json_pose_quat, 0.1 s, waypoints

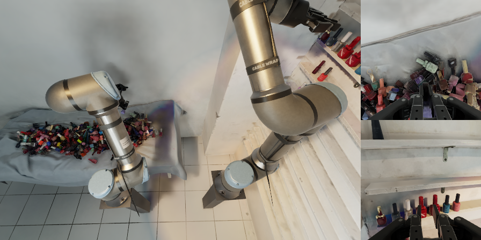R 326 -562 898, -25 -95 -18, -97 26 0, 24. L 614 360 186, 8 -9 -99, -23 -97 7, 11. Camera -188 -29 1145, 57 -4 -82, -6 -100 0
{"right": {"position": [0.326, -0.562, 0.898], "rotation": [0.508, 0.466, -0.609, 0.392], "gripper": 0.024}, "left": {"position": [0.614, 0.360, 0.186], "rotation": [0.040, 0.992, -0.113, 0.044], "gripper": 0.011}}

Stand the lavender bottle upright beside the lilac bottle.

{"right": {"position": [0.326, -0.562, 0.899], "rotation": [0.509, 0.466, -0.607, 0.393]}, "left": {"position": [0.581, 0.267, 0.237], "rotation": [0.082, 0.981, -0.146, 0.099], "gripper": 0.000}}
